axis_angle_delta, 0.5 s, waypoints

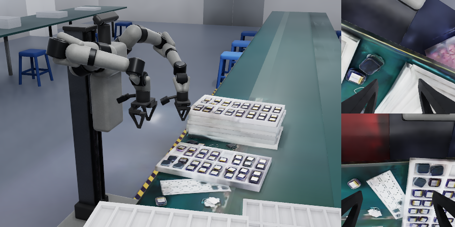R 297 -263 239, 0 -1 -100, 0 100 -1, 89. L 323 141 123, 0 1 -100, -48 88 1, 50. Camera 930 -1647 828, -33 88 -34, 94 35 0

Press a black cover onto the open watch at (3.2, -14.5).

right position: 0.0 0.0 0.0
left position: 3.3 -2.5 -2.5; rotation: 0.00 -0.02 -1.00 21.5; gripper: 5.1
